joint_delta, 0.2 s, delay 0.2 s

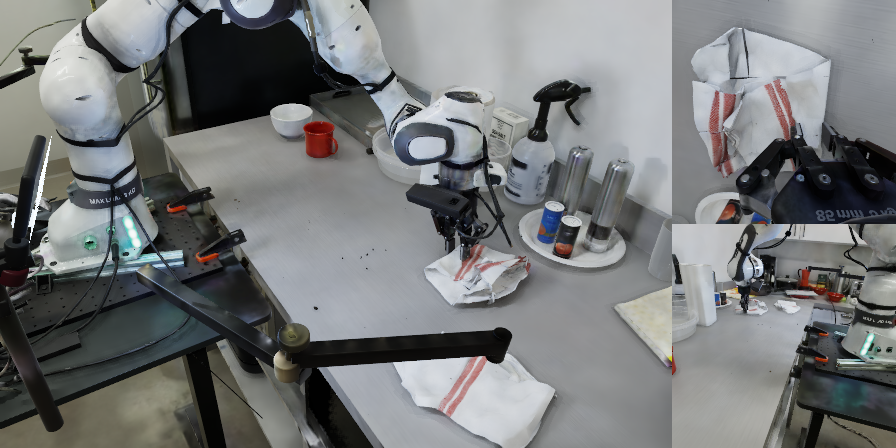R joints -15 53 -14 -92 7 148 -40, 610 -341 25, 1 -14 -99, -18 97 -14, 32. Camera -96 -997 740, 43 70 -57, 86 -52 0

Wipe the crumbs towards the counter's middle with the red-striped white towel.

R513473496454505526521468
